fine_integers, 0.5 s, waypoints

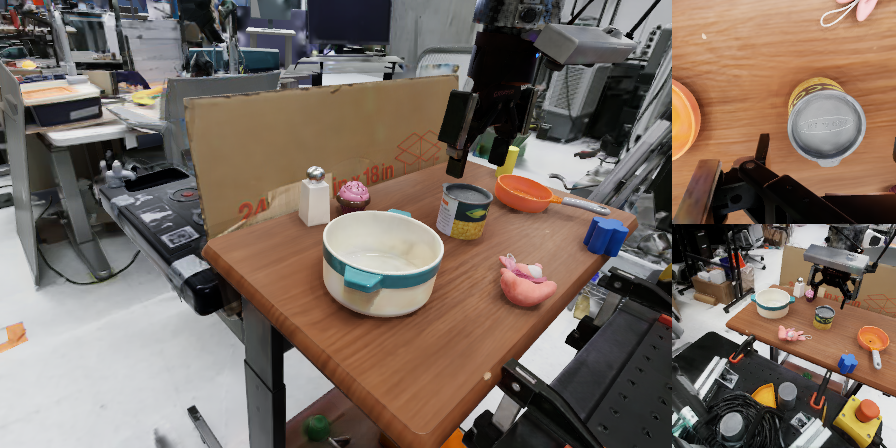R 536 -23 90, 1 0 -100, 1 100 0, 88. Camera 268 428 264, 68 -55 -48, -60 -79 6
53588,-2303,9030,102,31314,19,8820

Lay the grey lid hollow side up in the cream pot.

54098,-2118,7018,21,31491,-47,8820
